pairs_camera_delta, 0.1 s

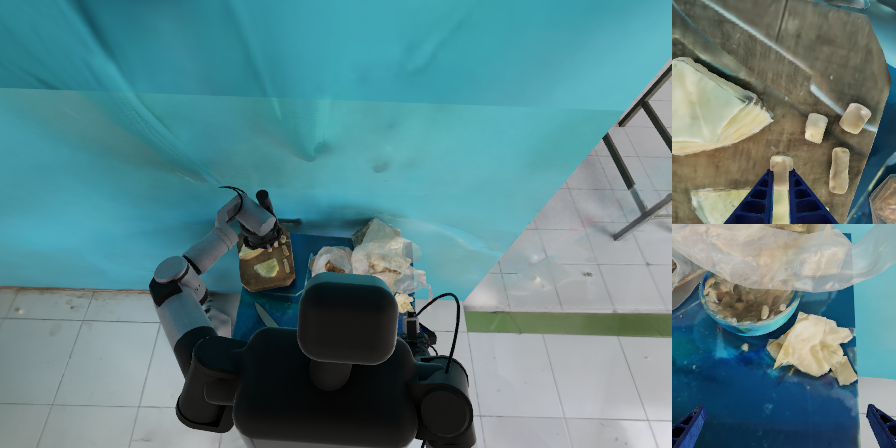R 201 311 1211, -9 -40 91, 100 -6 8, 103. L -231 75 1333, -1 33 94, 91 -39 14, 12. Camera 1277, 3 -53 -85

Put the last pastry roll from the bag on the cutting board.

L: position x=+0 y=+11 z=+11 rotation rx=-0.3 ry=-0.2 rz=+0.0 grip=-3
